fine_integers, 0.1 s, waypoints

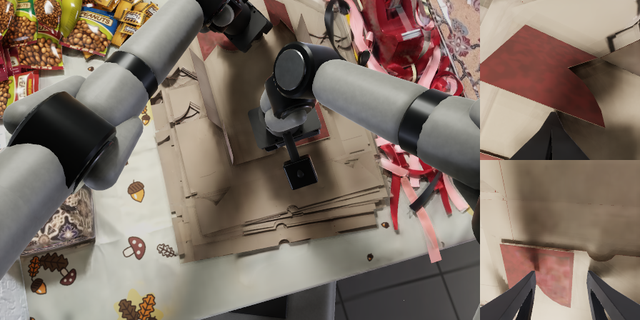R 389 -85 29, 8 -18 -98, -35 92 -20, 45. L 574 -7 23, 19 -34 -92, -72 -69 11, 0. Camera 172 -85 760, 21 12 -97, 9 -99 -10
38935,-8463,2894,-5637,30277,-2962,4482,57420,-717,2319,26420,-10900,4471,0

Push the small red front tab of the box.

39463,-10172,2622,-5615,30314,-2939,4462,56977,-375,1750,26413,-10787,4204,0
